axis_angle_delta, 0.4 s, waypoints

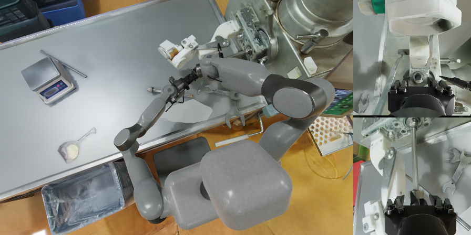R 568 -268 308, 48 -31 -82, -86 0 -50, 66. L 594 -272 263, 37 -93 0, 0 0 100, 46. Camera 115 85 1212, 24 -8 -97, -33 -94 0

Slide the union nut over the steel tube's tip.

right position: 0.0 0.0 0.0; gripper: 6.6
left position: 0.0 -0.9 0.0; rotation: 0.97 -0.09 0.24 0.1; gripper: 0.0
